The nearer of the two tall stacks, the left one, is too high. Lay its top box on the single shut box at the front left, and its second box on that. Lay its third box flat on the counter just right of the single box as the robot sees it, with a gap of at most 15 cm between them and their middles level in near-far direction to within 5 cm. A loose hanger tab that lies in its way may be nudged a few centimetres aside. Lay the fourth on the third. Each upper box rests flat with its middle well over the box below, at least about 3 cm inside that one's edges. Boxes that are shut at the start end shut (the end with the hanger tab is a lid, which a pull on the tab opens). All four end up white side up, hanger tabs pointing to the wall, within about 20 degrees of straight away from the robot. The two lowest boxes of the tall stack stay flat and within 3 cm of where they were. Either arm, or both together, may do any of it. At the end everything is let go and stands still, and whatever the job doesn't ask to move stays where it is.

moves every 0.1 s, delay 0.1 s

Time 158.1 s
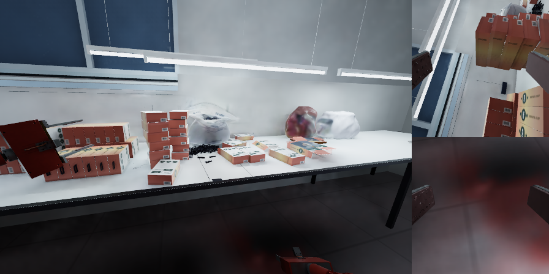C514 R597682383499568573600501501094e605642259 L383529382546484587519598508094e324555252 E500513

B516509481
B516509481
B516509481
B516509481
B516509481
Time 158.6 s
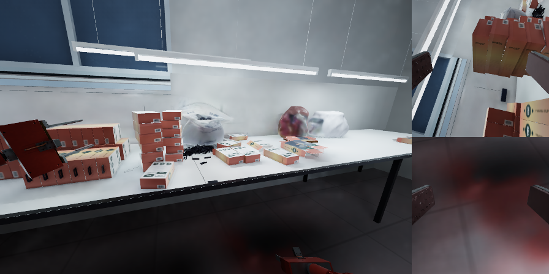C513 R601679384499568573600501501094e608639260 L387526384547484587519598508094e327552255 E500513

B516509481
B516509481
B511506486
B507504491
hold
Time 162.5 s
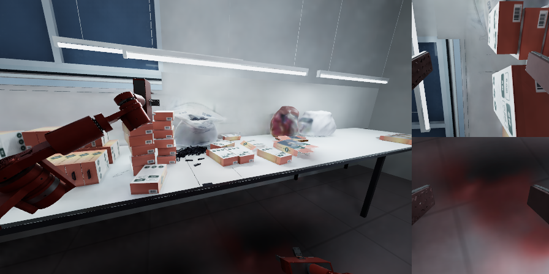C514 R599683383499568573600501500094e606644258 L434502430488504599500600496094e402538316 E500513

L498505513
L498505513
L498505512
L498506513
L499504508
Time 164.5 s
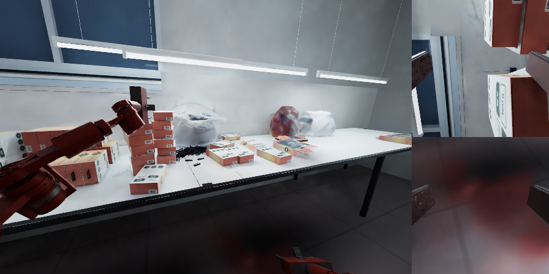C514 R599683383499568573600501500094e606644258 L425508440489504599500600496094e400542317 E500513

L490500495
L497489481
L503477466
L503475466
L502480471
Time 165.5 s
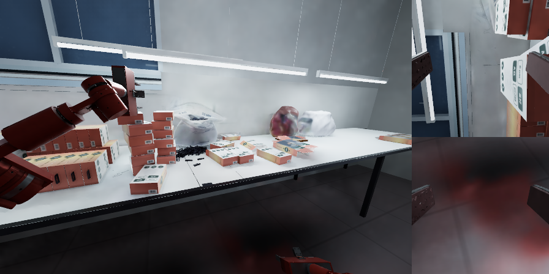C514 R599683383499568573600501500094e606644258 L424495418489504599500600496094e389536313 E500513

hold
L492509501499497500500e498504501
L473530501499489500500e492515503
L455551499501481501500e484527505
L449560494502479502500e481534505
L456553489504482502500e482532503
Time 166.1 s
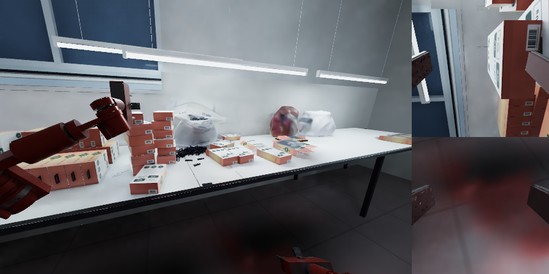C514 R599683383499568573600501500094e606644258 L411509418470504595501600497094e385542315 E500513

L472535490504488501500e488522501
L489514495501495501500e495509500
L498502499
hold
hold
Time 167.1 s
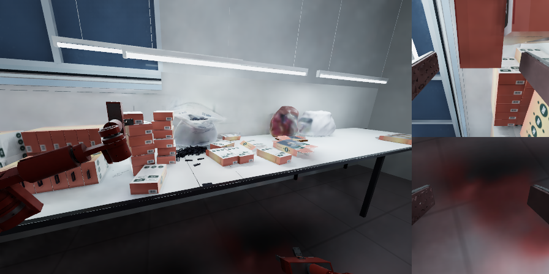C514 R599683383499568573600501500094e606644258 L400521417457500590500600500080e381550315 E500513

L495500509
L496500509
L495499512
L494499513
L494499513
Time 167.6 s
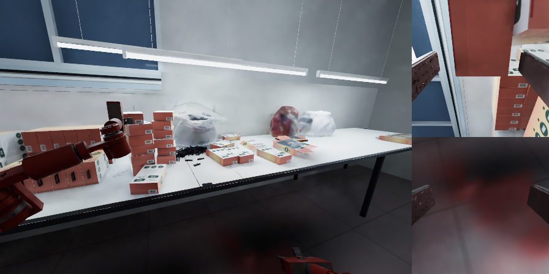C514 R599683383499568573600501500094e606644258 L396521423457500590500600500079e381550316 E500513

L496500510
L498500506500500500495
L498500505500500500495
L499500503500500500468
L500500501500500500469
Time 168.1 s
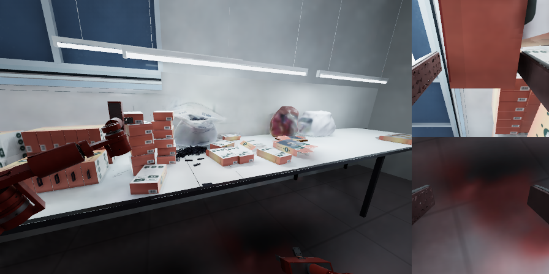C514 R599683383499568573600501500094e606644258 L394521428457500590500600500068e383550316 E500513

L500500500500500500483
L500500500500500500490
L500500500500500500490
L500500500500500500490
L507486488500501500490
L515471476500503500490
L519466469501506500490
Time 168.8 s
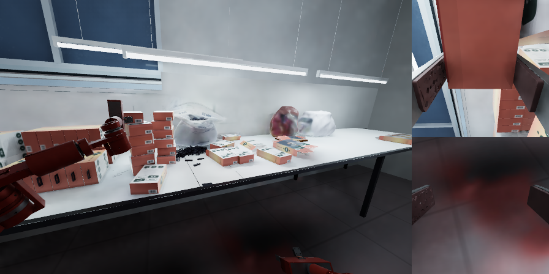C514 R599683383499568573600501500094e606644259 L396518425457501591499600499054e382548315 E500513

L520469466501508500490
L511483480501504499490
L502495494
hold
hold
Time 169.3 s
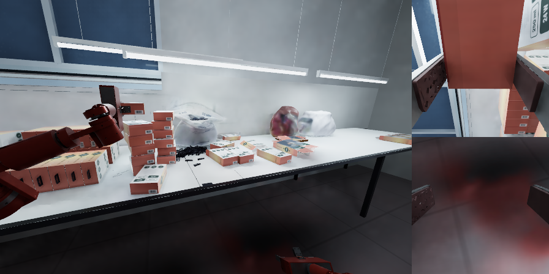C514 R599683383499568573600501500094e606644259 L403508414464500593500600500054e380543313 E500513

hold
hold
L509501497500501501490e504501502
L532505489500503503490e514507506
L558510477500506505490e527515512
L573514464500508504490e537521514
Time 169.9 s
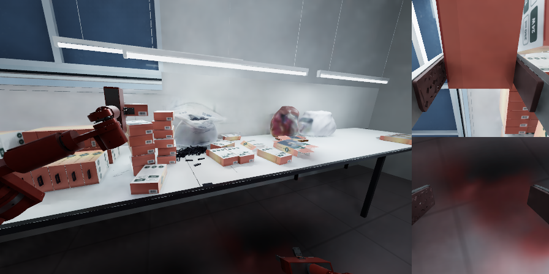C514 R599683383499568573600501500094e606644259 L411510411467499594497600500054e384546315 E500513

L573516454500508502490e544526514
L563517449500508499490e545529511
L548517451500507496490e541528507
L531515461499505495490e533523503
L517511476499503496490e521514501
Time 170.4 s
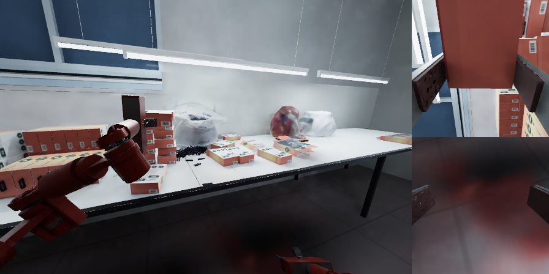C514 R599683383499568573600501500094e606644259 L443518387480499598497600500054e403558320 E500513

L506505491e508506500
L501501499
hold
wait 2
L497507500500499500490e498505500
L489525502500496500490e493520500
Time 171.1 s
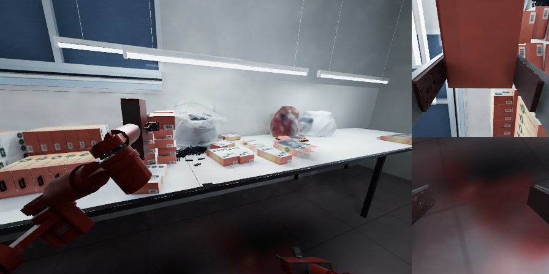C514 R599683383499568573600501500094e606644259 L445520383481500598500600500054e407563320 E500513

L481549502501494500490e486538499
L477569498501493501490e480552496
L476581492500494501490e477559490
L478582485499496500490e477560485
L482576480498497500490e480554481
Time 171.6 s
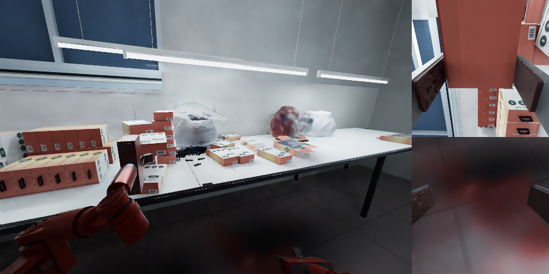C514 R599683383499568573600501500094e606644259 L435550381472498596500600502054e400583318 E500513

L488561479e484542482
L493538485e490526487
L497515494e495511494
L499502499
hold
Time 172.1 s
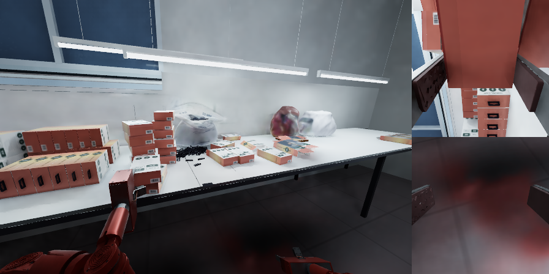C514 R599683383499568573600501500094e606644259 L431572374470500595499600500054e393600311 E500513

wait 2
L499505504500504500490
L497510507500508500490
L496509505499507500490
L498509502
L500510500e501516491
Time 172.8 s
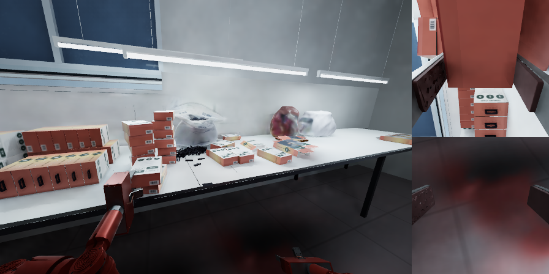C514 R599683383499568573600501500094e606644259 L430575376478500598499600500054e386602309 E500513

L500508500e504517491
L500505500
L500502500500500500514
L500501500500500500514
L500501500500500500507
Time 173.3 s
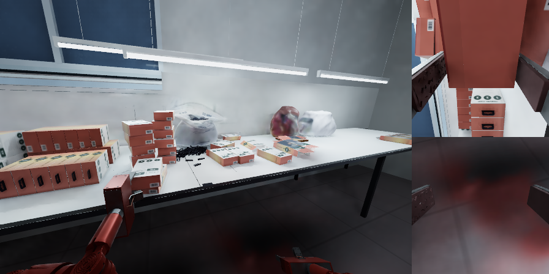C514 R599683383499568573600501500094e606644259 L430577375478500598500600500064e386606306 E500513

hold
hold
hold
L501500494500500500526
L503500488500500500526
L503500486500500500512
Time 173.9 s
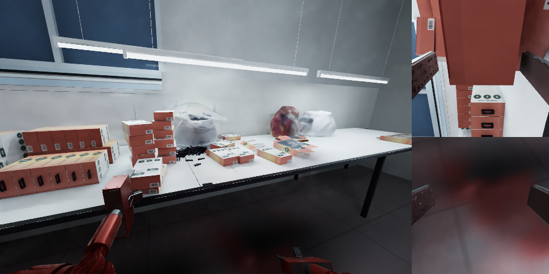C514 R599683383499568573600501500094e606644259 L430577374478500598500600500087e387607306 E500513

L503500486e512512495
L504500487e513514494
L504501486
L502500491
L503477492
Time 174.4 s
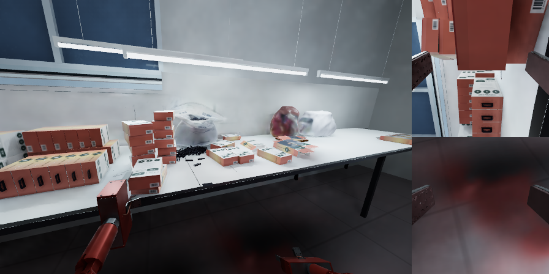C514 R599683383499568573600501500094e606644259 L431577367478500598500600500093e391611305 E500513

L505454490e533481517
L507444501e534473520
L507447513
L505449523
L505451529
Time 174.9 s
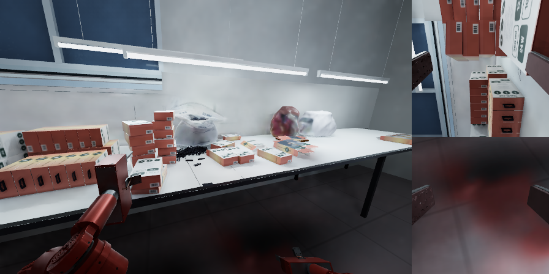C514 R599683383499568573600501500094e606644259 L434554369478500598500600500093e404598313 E500513

L504454533500501500500
L504456536
L503459539500501500500
L503461541499502500500
L503463542
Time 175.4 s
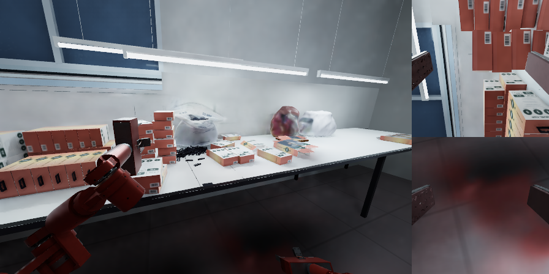C514 R599683383499568573600501500094e606644259 L436532388480501598500600499093e406580319 E500513

L503463543
L503464544500501499500
L503465544500502499500
L502466545499502500500
L502467546499502500500
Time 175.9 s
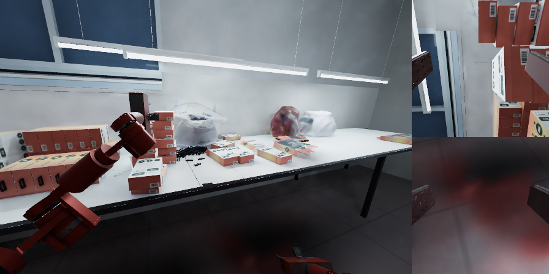C514 R599683383499568573600501500094e606644258 L437513412482502598500600498093e409563321 E500513

L502480525
L501493505e498491499
Le496497500
hold
hold
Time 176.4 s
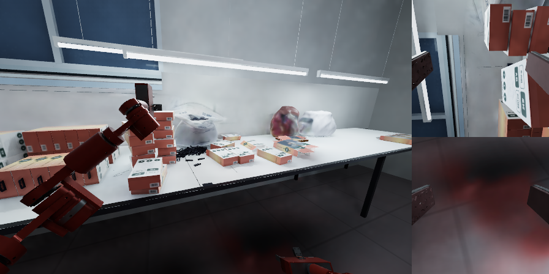C514 R599683383499568573600501500094e606644258 L438507421484503599500600497093e411554320 E500513

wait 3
L497510511500501500500e494505501
L490530530499504500500e482512502
L487537533498504500500e480514502
L491521517e490507501
L497505504
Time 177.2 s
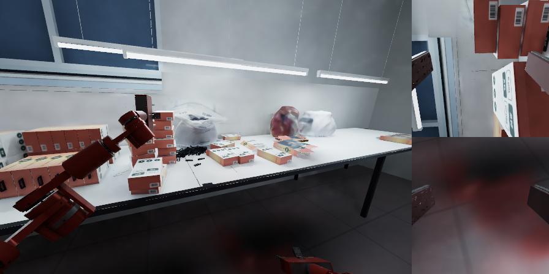C514 R599683383499568573600501500094e606644259 L434517431487505599500600495093e405558320 E500513

hold
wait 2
L501502506
L502504512
L502504513
L503504512
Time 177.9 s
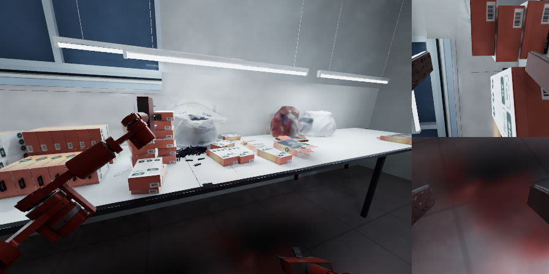C514 R599683383499568573600501500094e606644258 L434518434487505599500600495093e407558320 E500513

L501504512
L500504513
L499504513
L499504513
L499504513
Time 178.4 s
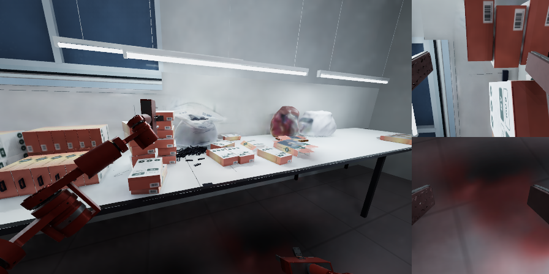C514 R599683383499568573600501500094e606644258 L434521441487505599500600495093e410557320 E500513

L500503510
L495502500
L490500493
L487501492
L487501493e481502501
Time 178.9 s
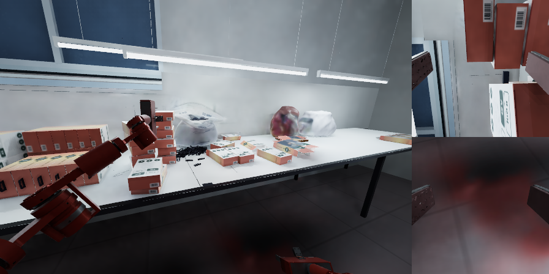C514 R599683383499568573600501500094e606644258 L433521442488504599500600496093e409557320 E500513

L488501493e482501500
L487501493
L487500492
L487501492
L487501492
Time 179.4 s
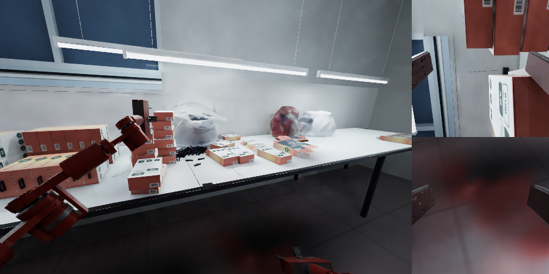C514 R599683383499568573600501500094e606644258 L427521438488504599500600496093e400559320 E500513

L488501493
L495487477
L502473460
L502481473
L500495493
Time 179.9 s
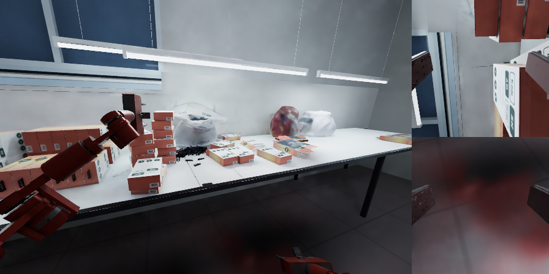C514 R599683383499568573600501500094e606644258 L424515427488504599500600496093e394559320 E500513

hold
hold
L493507497499497500500e497503500
L475523490499490501500e490514499
L457539480501483501500e482526498
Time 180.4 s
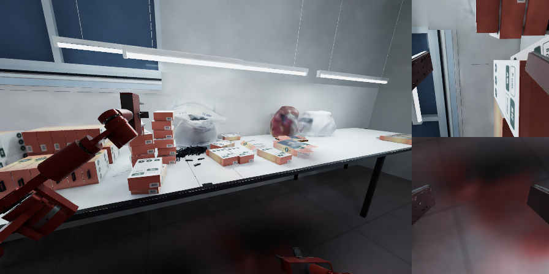C514 R599683383499568573600501500094e606644258 L421517424484505599500600495093e393560319 E500513

L450545472503480501500e477532495
L457539469504482501500e480528494
L472526477503488501500e487519495
L489511491501495501500e495508498
L498502498
